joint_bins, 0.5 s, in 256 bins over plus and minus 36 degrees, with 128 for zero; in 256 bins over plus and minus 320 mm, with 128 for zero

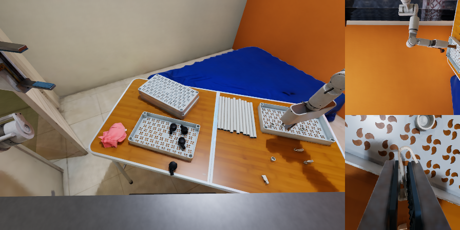R joints -30 34 35 -83 63 92 10, 471 -567 71, 15 -14 -98, 16 -97 16, 5. L joints -142 -72 71 -83 -117 119 125, 376 326 462, -22 -98 -1, 0 1 -100, 94. Torso joints 97. Base. Camera 61 0 668, 64 -1 -77, -1 -100 0

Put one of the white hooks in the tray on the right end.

122 128 142 158 104 120 148 1 128 128 128 128 128 128 128 255 128 128 128 128
